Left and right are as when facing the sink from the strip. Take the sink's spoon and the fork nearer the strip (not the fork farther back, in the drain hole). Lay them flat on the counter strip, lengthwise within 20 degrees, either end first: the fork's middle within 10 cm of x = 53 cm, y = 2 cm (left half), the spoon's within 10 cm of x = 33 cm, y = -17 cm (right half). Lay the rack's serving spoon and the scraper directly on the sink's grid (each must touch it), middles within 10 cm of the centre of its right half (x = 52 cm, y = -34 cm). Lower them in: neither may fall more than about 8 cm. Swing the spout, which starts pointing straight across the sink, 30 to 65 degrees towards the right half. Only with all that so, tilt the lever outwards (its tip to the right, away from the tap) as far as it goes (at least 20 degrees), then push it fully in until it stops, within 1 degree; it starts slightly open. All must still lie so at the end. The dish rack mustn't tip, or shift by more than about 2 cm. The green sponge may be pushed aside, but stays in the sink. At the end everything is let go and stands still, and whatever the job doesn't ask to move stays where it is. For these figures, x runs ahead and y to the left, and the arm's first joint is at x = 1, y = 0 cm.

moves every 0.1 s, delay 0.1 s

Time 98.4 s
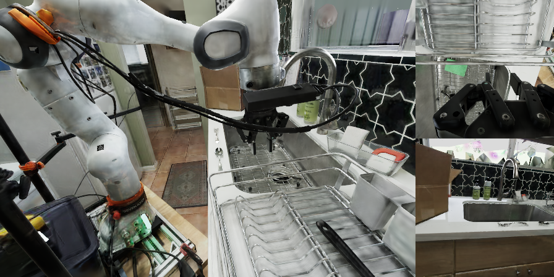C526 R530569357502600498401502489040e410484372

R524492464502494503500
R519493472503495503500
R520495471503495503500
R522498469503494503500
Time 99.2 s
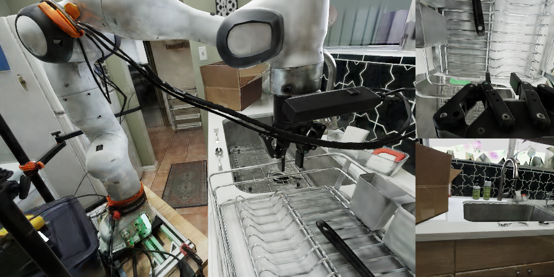C526 R540570337501600497401501485040e426486375

R525504466503493502500
R521503471503494502500
R522505470502494502500
R524507470503494502500
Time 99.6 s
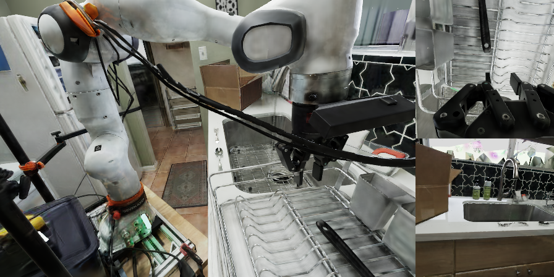C526 R546573326501600497402501481040e437489377

R525508467503494502500
R522507472503494502500
R520507475503495502500
R519506480503495501500
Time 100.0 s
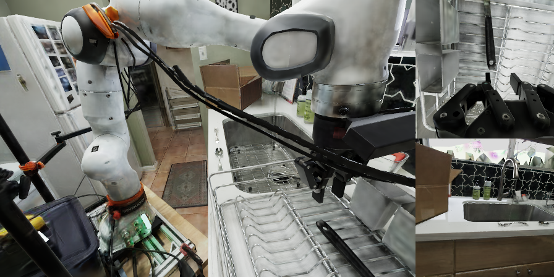C526 R551576317500600497402500479040e446492377

R517504483504495501500
R515503486504495501500
R513502489504495501500
R512501492504495500500
